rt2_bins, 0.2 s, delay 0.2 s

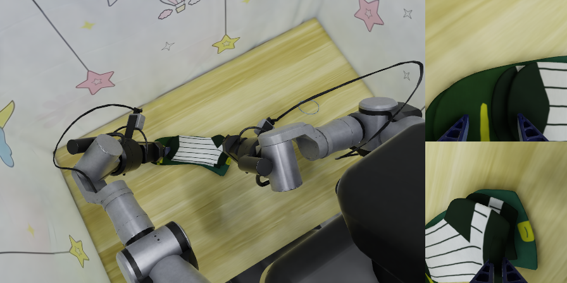R 323 8 87, 40 6 -91, -86 -32 -40, 9. L 464 162 28, 9 -55 -83, -61 -69 39, 42. Camera 177 166 1002, 22 -14 -97, -55 -83 0

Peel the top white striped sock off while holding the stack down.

0 126 126 130 129 127 127 255 128 128 127 136 121 128 167
